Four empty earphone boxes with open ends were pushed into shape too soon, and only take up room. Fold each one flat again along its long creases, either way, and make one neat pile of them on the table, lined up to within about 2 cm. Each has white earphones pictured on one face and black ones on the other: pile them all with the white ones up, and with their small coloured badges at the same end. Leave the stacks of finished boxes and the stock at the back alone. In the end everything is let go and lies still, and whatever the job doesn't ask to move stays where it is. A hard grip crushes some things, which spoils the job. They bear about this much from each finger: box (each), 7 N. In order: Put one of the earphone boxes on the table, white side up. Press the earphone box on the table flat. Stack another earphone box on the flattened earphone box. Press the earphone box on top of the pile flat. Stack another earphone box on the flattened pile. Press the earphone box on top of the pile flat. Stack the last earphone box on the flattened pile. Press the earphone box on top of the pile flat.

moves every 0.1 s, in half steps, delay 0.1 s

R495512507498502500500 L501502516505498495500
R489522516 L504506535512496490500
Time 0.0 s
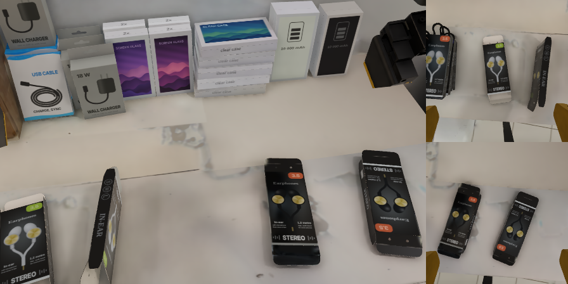C545 R563582357489588547597498526093 L430580323486586549597501525093

R475556536494510501500 L509514583527490475500
R457580555494514501500 L517520625542488461500
R441614566494522501500 L535520663555488443500
R432628573496528499500 L550514682566488431500
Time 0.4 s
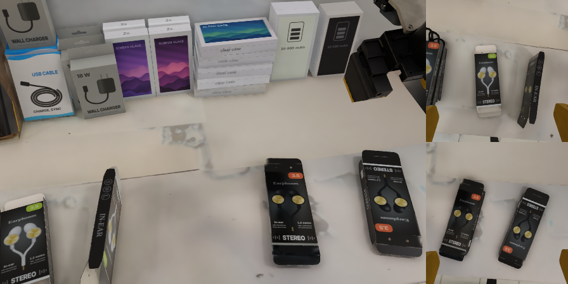C545 R558593360489591541597500525093 L430585332492583556595489530093

R425634563502534498500 L566502679568492421500
R425634555506536499500 L576490671567498415500
R426632535513538498500 L589480647563506412500
R430630524514538499500 L597474624557512411500
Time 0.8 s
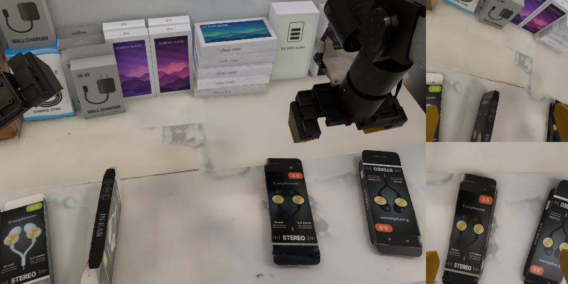C545 R545619364496594533599499516093 L439595355515566574581449530093

R442608516518536499500 L607472591549522411500
R453590512518532501500 L613470568543530412500
R473552515520528502500 L620472534534540415500
R485526517518522501500 L623474509528548418500
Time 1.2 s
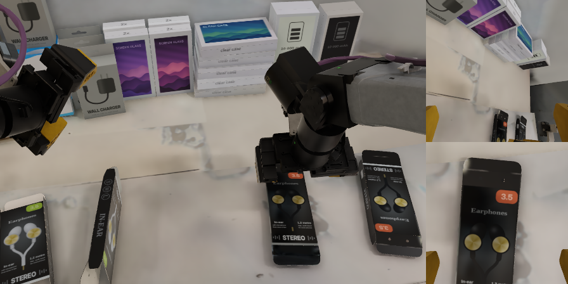C545 R536637362501594533600496507093 L451600367538544581556419518093

R494506519514516501500 L623478474520554424500
R499502516510512500500 L621480449515560432500
R502502511507508497500 L609482431511562443500
R503504505503506496500 L598482423506560454500
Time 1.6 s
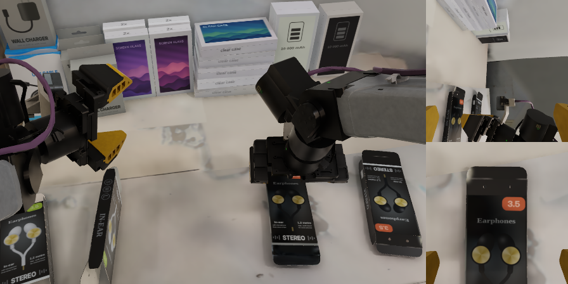C545 R534640364502592539600498499093 L470605365569517571517402507093

R504506503503504496500 L571478434508548469500
R504506503 L551478444508538479500
R504506501 L529478465508526489500
R502504500 L519484477507518495500
